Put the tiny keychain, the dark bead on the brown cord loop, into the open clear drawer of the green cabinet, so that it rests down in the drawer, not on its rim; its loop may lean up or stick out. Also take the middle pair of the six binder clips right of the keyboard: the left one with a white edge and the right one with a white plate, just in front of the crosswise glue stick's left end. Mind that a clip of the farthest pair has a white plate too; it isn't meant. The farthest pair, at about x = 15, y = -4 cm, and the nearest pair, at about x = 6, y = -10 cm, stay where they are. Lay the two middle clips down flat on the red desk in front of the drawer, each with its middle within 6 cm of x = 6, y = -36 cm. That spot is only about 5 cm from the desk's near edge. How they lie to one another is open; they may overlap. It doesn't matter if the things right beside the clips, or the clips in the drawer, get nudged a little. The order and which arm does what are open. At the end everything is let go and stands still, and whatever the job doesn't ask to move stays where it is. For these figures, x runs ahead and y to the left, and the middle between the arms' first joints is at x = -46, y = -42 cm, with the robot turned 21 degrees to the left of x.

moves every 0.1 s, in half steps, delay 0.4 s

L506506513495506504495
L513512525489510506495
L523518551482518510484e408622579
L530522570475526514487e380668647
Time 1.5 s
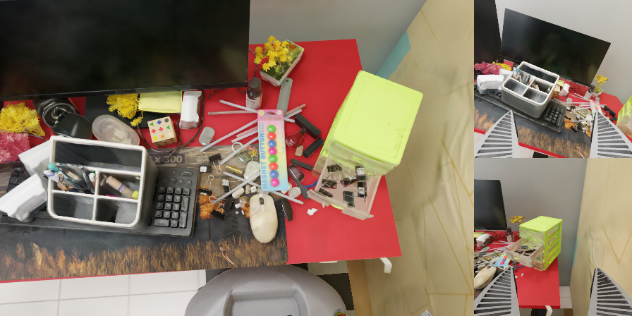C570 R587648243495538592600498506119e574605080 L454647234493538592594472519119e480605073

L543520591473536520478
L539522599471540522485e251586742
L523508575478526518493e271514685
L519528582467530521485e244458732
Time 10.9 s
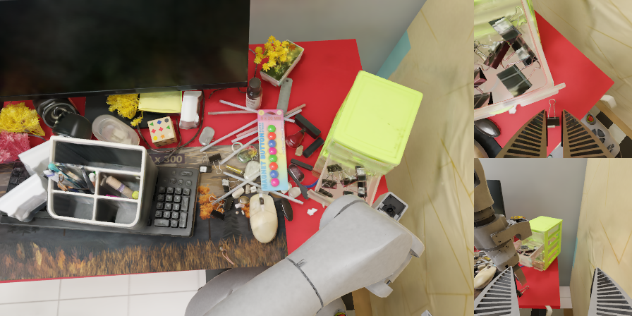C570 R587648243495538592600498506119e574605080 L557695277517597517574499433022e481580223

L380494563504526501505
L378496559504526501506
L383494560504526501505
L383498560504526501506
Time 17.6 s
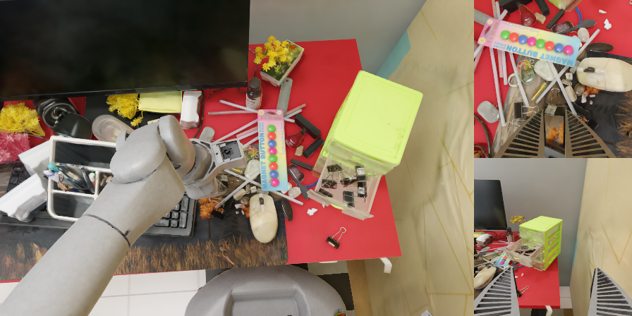C570 R587648243495538592600498506119e574605080 L490698307521597512528506404029e457570225

L605496421498480501500
L608504418498480501500e507548502
L606514412496480501500e520566502
L605524402494480500500
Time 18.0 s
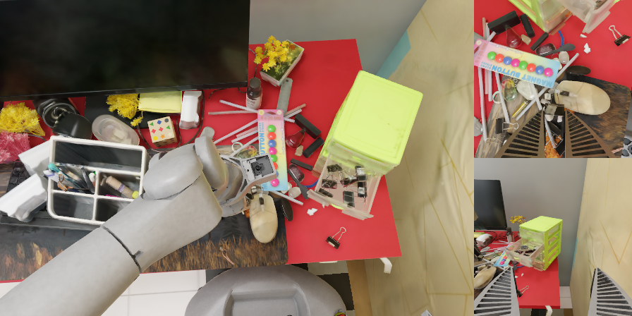C570 R587648243495538592600498506119e574605080 L505692297521597514534507406029e452565224

L598548419494484500500
L590574434494488500500
L558586460494494500500
L534582482e551516500
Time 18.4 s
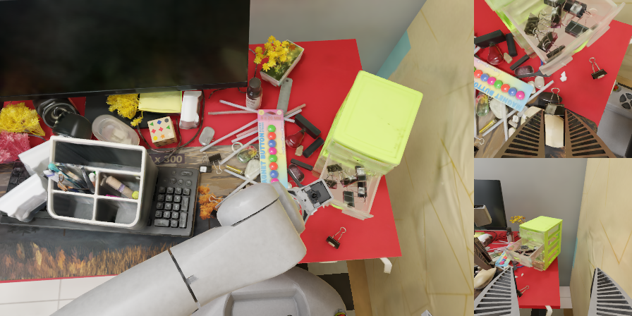C570 R587648243495538592600498506119e574605080 L526690285518597519548508413029e454572224

L513558502e534498501
L512526511
L509510501501498497515
L504504501500498500515
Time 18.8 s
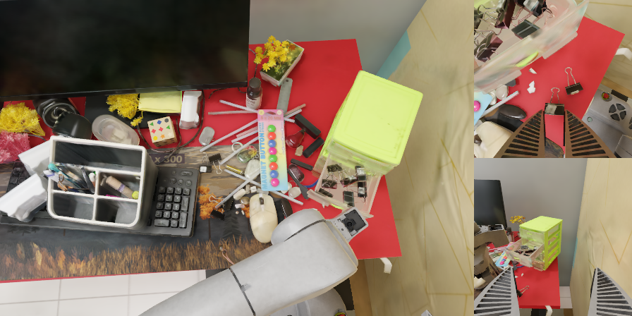C570 R587648243495538592600498506119e574605080 L539704275516597517554506416029e464584224

L505502496497500499510e504496501
L508504491
L508502491
L508502491
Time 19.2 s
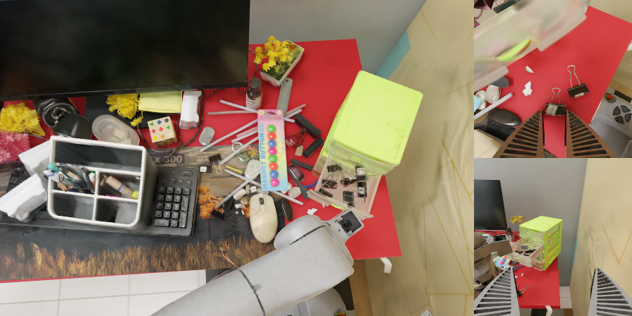C570 R587648243495538592600498506119e574605080 L540709277516597519555507417037e468584224

L508504491
L508504491
L508504491
L508502491
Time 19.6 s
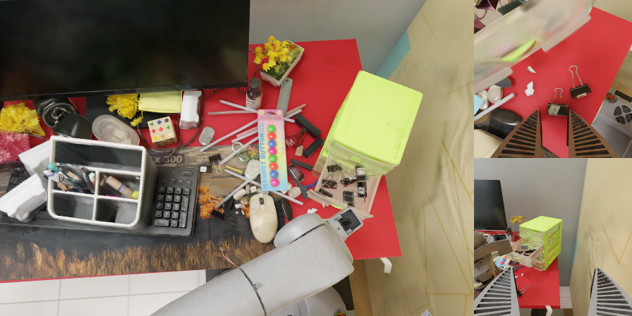C570 R587648243495538592600498506119e574605080 L540709277516597518555507417041e468584224

L508502491
L508504491
L508504491
L507502489
L508502491
L508504491
L508504491
L506502492
L506502492
L506502492
L506502492
L506502492
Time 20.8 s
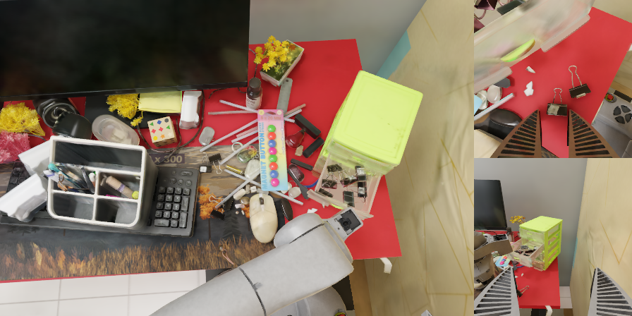C570 R587648243495538592600498506119e574605080 L540709277516597518555507417042e468584224

L506502492
L506502492
L507486489
L506468487
L495432491500496500500
L487406492500492500500
L465428490496474501500e458474501
L442458490492456501500e455486498
L432480499492446501500
L432494504494444500500
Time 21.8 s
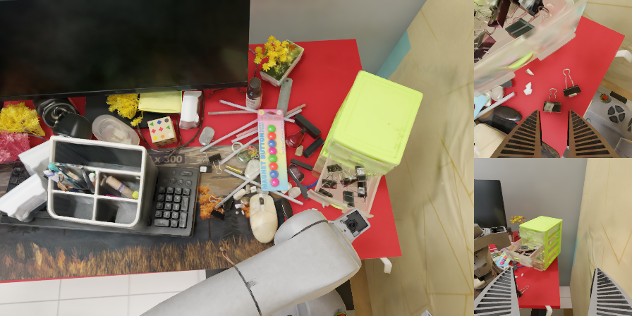C570 R587648243495538592600498506119e574605080 L541700275516597518557505418042e464582224

L435508496492446501495
L437508494492446501495e463460497
L437506494492446501495e472432503
L440486516496444499500
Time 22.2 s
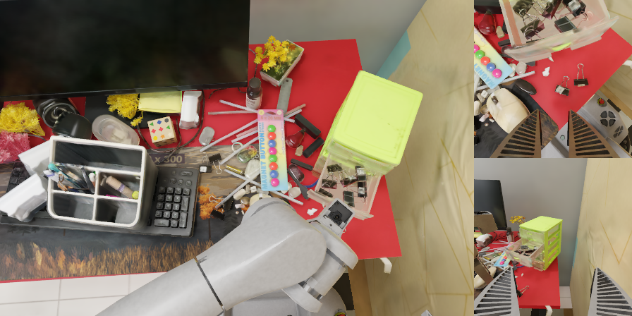C570 R587648243495538592600498506119e574605080 L530692273511598517578502438042e456579224

L442486515496446499500
L439492507496446499500
L439492506496446499500
L438494504494446500500e485456494
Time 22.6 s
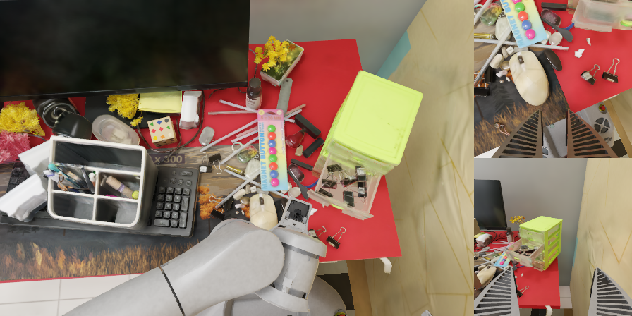C570 R587648243495538592600498506119e574605080 L518695269505599512596499471036e449575223

L440496503494446500495e487464494
L443494506496446499495
L448496502494452500500
L450502495492456501500e485490492
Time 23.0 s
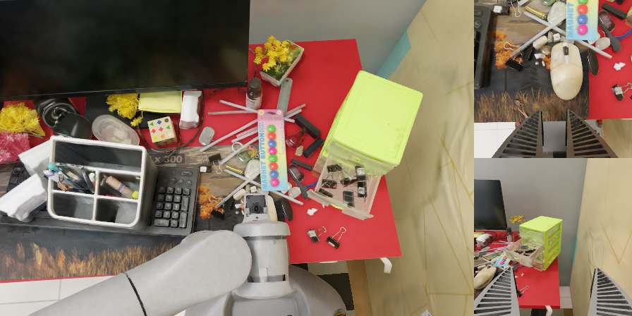C570 R587648243495538592600498506119e574605080 L505696268501600508600498509036e444567222

L464498499496468501500
L473498502498478501500
L488498496498488501500
L496500495496494501500
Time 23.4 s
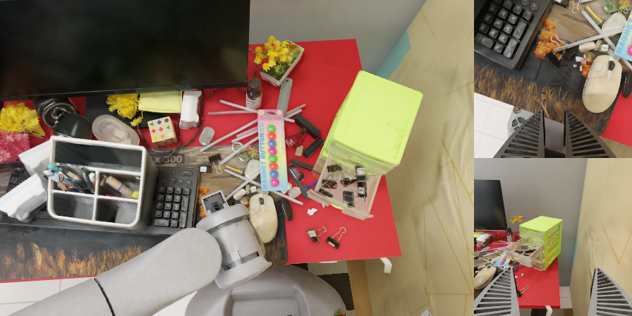C570 R587648243495538592600498506119e574605080 L495696267499600502590500543031e440563220

L501498496
hold
hold
hold
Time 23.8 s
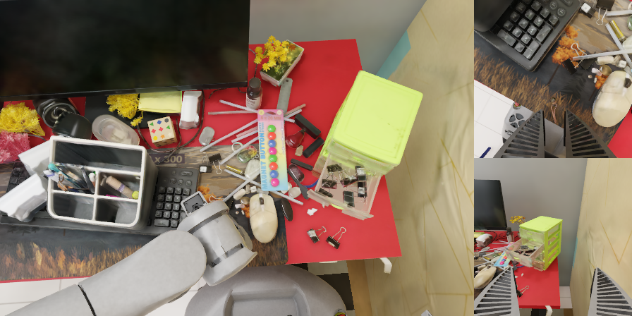C570 R587648243495538592600498506119e574605080 L490696268499600503584500554031e438562219

hold
hold
hold
hold
L496518508500500500500
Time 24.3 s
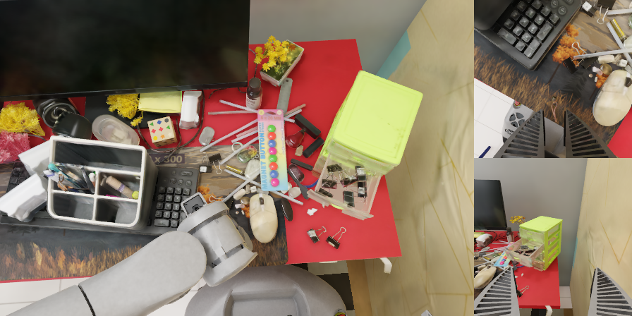C570 R587648243495538592600498506119e574605080 L490696267499600502584500554031e438562219

L492538513
L493554511
L493560511
L496550508
L499538503e504536501
L501522502500502500495e499526498
L498516494500500500495
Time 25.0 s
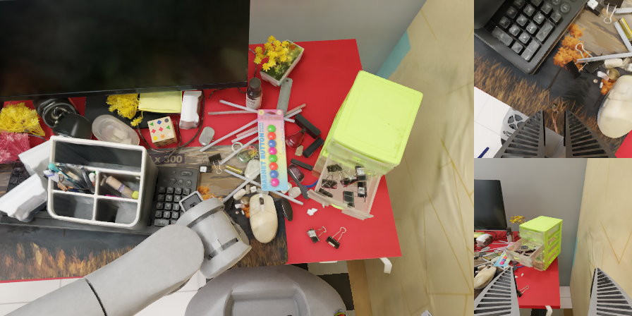C570 R587648243495538592600498506119e574605080 L489703269499600502583500555031e439566220

L497506499501500502492
L499502503503502501492
L499502503503502501492
L499502504500500500492
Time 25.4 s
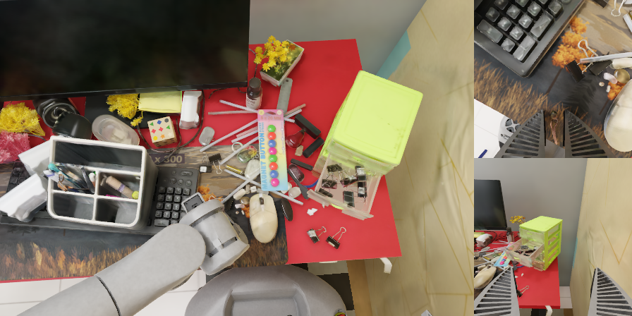C570 R587648243495538592600498506119e574605080 L489709270499600501583500555027e441571220

L499502503500500500493
L502500499500502500495
L504500499500502500495
L501500502500500500495
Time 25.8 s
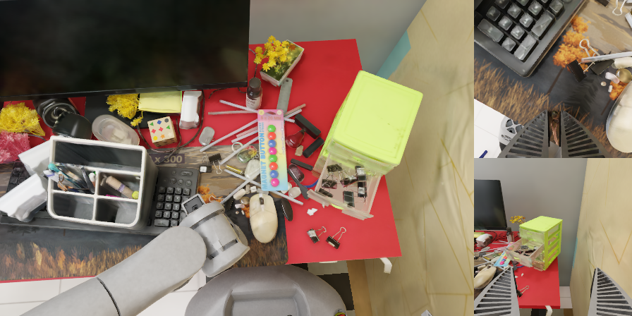C570 R587648243495538592600498506119e574605080 L488710270499600502584500555014e441572220

L501500502500500500495
L500488500500500500506
L500476500
L500456500
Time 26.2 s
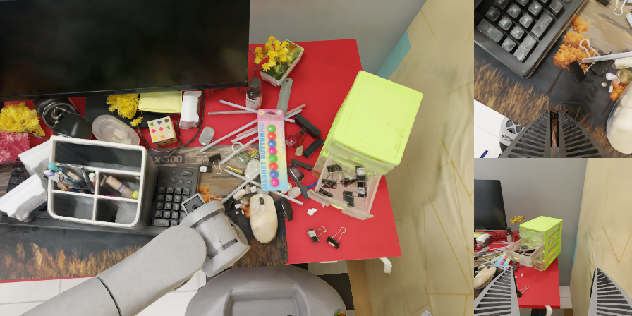C570 R587648243495538592600498506119e574605080 L488710270499600502584500555009e441572220

L500446500
L501452502
L499464503
L498480501
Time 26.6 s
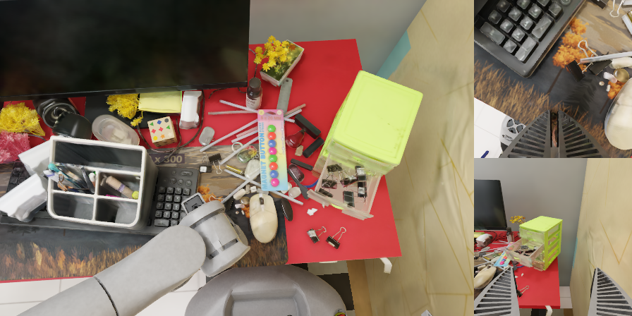C570 R587648243495538592600498506119e574605080 L488707270499600502584500554009e440570220

L499492498
L499498496
L499500496
L499500496
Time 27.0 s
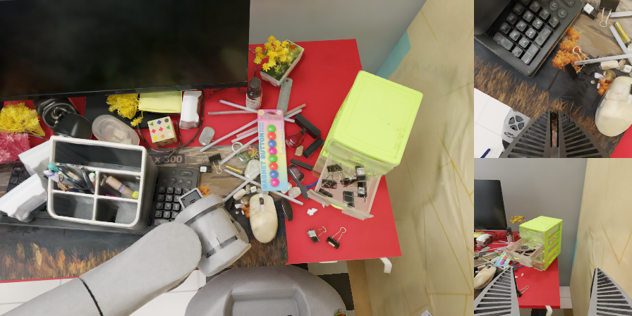C570 R587648243495538592600498506119e574605080 L489699270499600502584500554009e438565219

L499500496
hold
hold
hold
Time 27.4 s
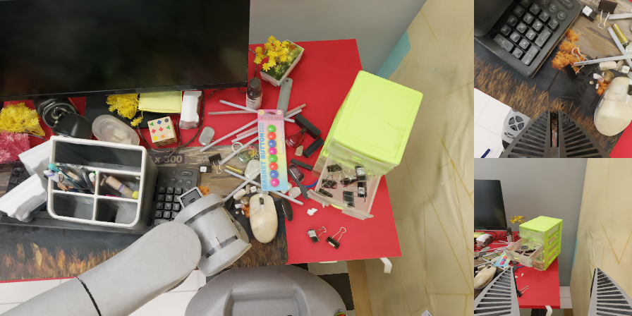C570 R587648243495538592600498506119e574605080 L489699270499600502584500554009e438565219

L508490504503508501508
L515482508503516501500
L534464514508530504500
L544452524510540505500
L557440527510550505500
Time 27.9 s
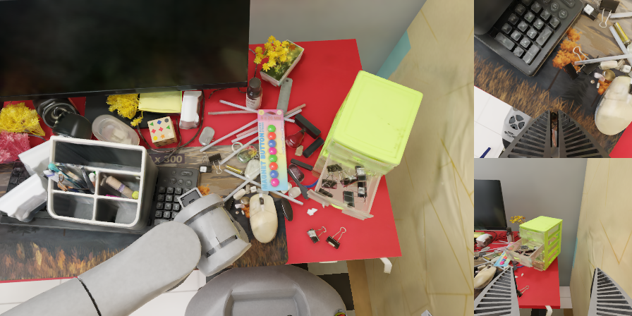C570 R587648243495538592600498506119e574605080 L489698270499600502584500554009e439564219

L559438531511556507500
L561434532513558506500
L563434532513556506500e556440505
L565436531513556506500e564436502
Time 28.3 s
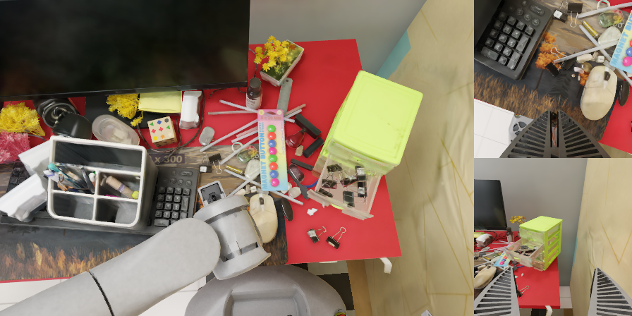C570 R587648243495538592600498506119e574605080 L495691272498600506594500535009e443559221

L567434537515556506500
L568442534513556506500
L569450530513556506500
L573460529511556507500e568470496
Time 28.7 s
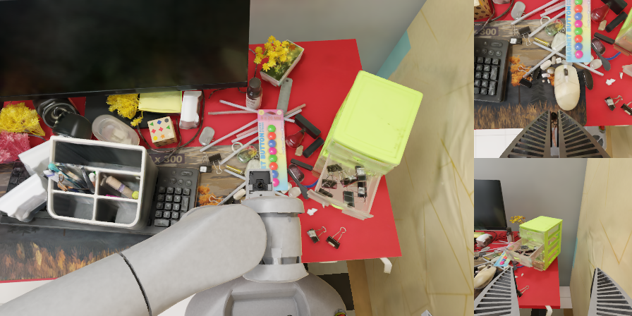C570 R587648243495538592600498506119e574605080 L507680277497599514600503498009e452551222

L575466530511556507500e570478496
L578474533511556509500
L581484528511554507500
L584496525509554508500
